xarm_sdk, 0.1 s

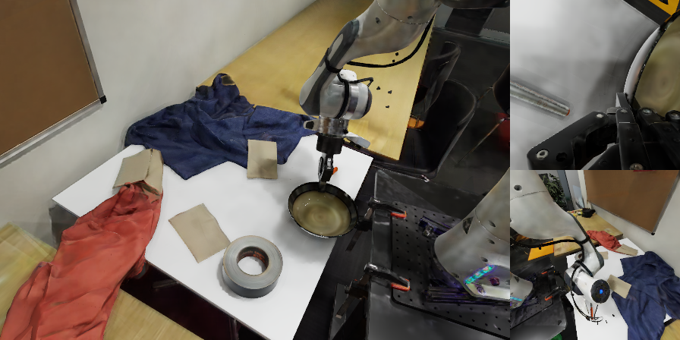R 346 -182 48, -11 48 -87, -14 86 49, 4. Camera 409 520 731, 15 -71 -69, -95 -29 9
arm.set_servo_cartesian([345.7, -182.2, 48.2, 150.5, -1.4, -170.0])
arm.set_gripper_position(37)

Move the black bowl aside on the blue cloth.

arm.set_servo_cartesian([352.8, -182.2, 49.0, 149.0, -0.1, -170.3])
arm.set_gripper_position(2)
